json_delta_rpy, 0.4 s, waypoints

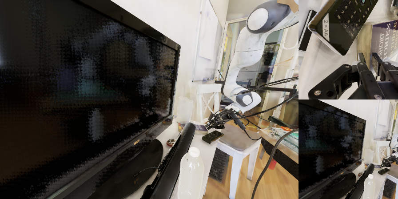R 450 282 34, -5 72 -69, -5 69 72, 19. Camera -347 527 403, 94 22 -24, 24 -97 3

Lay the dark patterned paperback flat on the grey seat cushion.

{"arm": {"position": {"x": -0.9, "y": 8.5, "z": -3.2}, "rotation": {"roll": -0.1, "pitch": 0.1, "yaw": -0.1}, "grip": 0.22}}
